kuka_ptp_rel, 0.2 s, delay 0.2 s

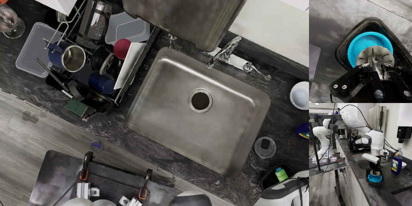R joints -61 53 -10 -73 9 125 -87, 281 -693 89, 0 1 -100, -22 98 1, 15. Camera 307 -116 1304, 14 4 -99, 28 -96 0

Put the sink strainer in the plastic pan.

PTP_REL {A1 -0.04, A2 0.88, A3 0.03, A4 0.30, A5 0.14, A6 0.58, A7 -0.07}
GRIP(0.0)
